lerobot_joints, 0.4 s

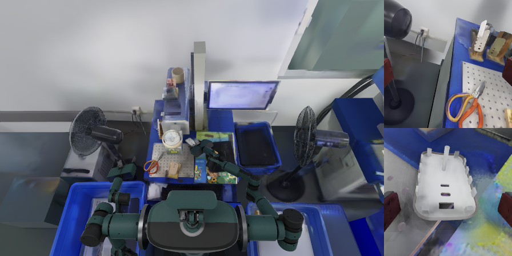R joints 146 -101 4 37 31 -22 -143, 625 2 139, 61 48 -63, 61 -79 0, 77. L joints -63 -97 118 -156 31 66 -22, 403 414 331, 91 0 -41, 12 -95 27, 86. Camera -126 -17 1490, 55 2 -83, 1 -100 -2
{"right_j1.pos": 145.6, "right_j2.pos": -100.9, "right_j3.pos": 3.9, "right_j4.pos": 36.9, "right_j5.pos": 31.1, "right_j6.pos": -22.3, "right_j7.pos": -143.3, "right_grip.pos": 90, "left_j1.pos": -62.6, "left_j2.pos": -97.0, "left_j3.pos": 118.3, "left_j4.pos": -156.5, "left_j5.pos": 30.6, "left_j6.pos": 65.9, "left_j7.pos": -22.3, "left_grip.pos": 100}

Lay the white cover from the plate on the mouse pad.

{"right_j1.pos": 146.0, "right_j2.pos": -103.0, "right_j3.pos": 1.9, "right_j4.pos": 32.0, "right_j5.pos": 34.6, "right_j6.pos": -19.1, "right_j7.pos": -145.4, "right_grip.pos": 88, "left_j1.pos": -62.6, "left_j2.pos": -97.0, "left_j3.pos": 118.3, "left_j4.pos": -156.5, "left_j5.pos": 30.6, "left_j6.pos": 65.9, "left_j7.pos": -22.3, "left_grip.pos": 100}
